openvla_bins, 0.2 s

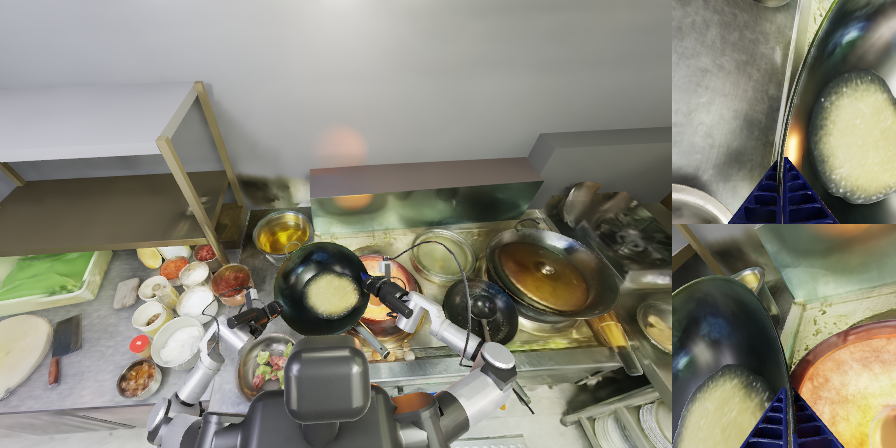R 109 200 1180, -49 -35 80, 85 3 53, 5. L -209 322 1135, 35 -6 94, 74 -59 -32, 3. Camera 1227, -2 -68 -73

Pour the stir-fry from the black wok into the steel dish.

173 128 127 115 143 142 0 164 108 141 116 142 141 0
